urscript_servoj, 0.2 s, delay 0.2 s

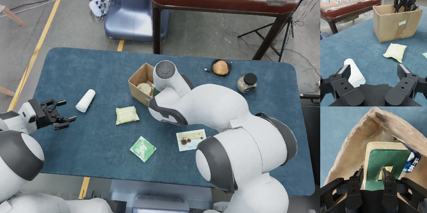R joints 13 24 11 -121 -24 156 88, 580 11 110, 26 2 -97, -96 -2 -26, 36. L joints 7 3 38 -147 -73 114 102, 412 411 166, 59 -62 -52, -73 -69 0, 85. Camera 66 -10 1087, 40 3 -92, 10 -100 1
servoj([0.2278, 0.4140, 0.1918, -2.1053, -0.4250, 2.7300, 1.5385]) # right
rq_move(148) # right
servoj([0.1298, 0.0565, 0.6612, -2.5697, -1.2665, 1.9958, 1.7764]) # left
rq_move(0) # left

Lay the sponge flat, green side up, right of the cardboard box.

servoj([0.2278, 0.4140, 0.1912, -2.1053, -0.4251, 2.7316, 1.5385]) # right
rq_move(255) # right
servoj([0.1297, 0.0363, 0.6639, -2.5744, -1.2409, 1.9974, 1.7666]) # left
